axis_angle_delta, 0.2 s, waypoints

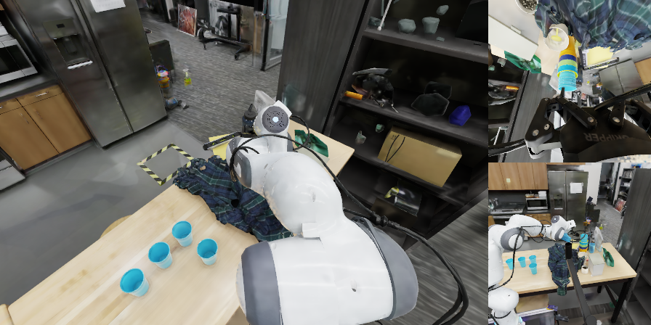R 504 -578 331, 44 -56 -70, 79 62 0, 88. Camera 142 37 904, 40 -56 -73, -80 -59 1

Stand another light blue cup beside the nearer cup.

position: 2.0 -4.2 -0.7; rotation: 0.84 0.46 0.29 0.8; gripper: 8.8
